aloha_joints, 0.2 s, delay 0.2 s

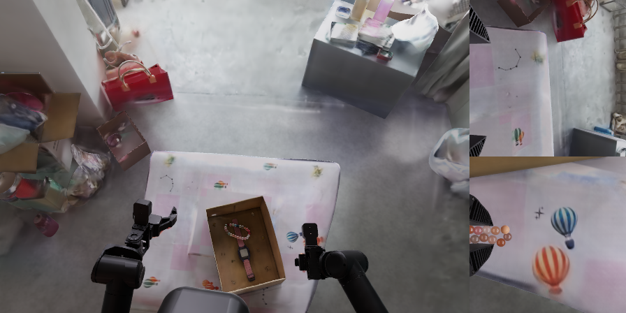R joints -9 -49 27 -100 -88 64 -44, 336 -304 78, 19 -1 -98, 12 -99 3, 20. L joints 12 9 1 -125 6 54 -5, 469 227 204, 80 -12 -58, -14 -99 2, 94. Camera 78 -49 1401, 45 2 -89, 8 -100 1
[0.216, 0.150, 0.016, -2.183, 0.101, 0.937, -0.092, 1.00, -0.149, -0.849, 0.479, -1.749, -1.538, 1.110, -0.762, 0.21]

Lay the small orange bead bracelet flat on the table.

[0.216, 0.150, 0.016, -2.183, 0.101, 0.937, -0.092, 1.00, -0.282, -0.755, 0.602, -1.536, -1.406, 1.167, -0.629, 0.00]
